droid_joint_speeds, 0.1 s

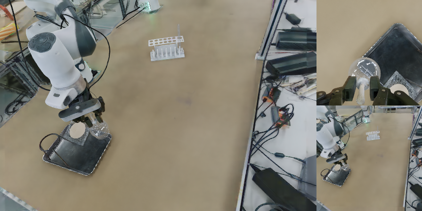R joints -16 3 -22 -131 2 134 2, 411 -316 155, 0 2 -100, -65 -76 -1, 24. Camera 883 -588 737, -34 56 -75, 91 41 -11

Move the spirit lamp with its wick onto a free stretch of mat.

[0.12, -0.14, 0.16, -0.11, -0.06, -0.03, 0.33, 1.00]
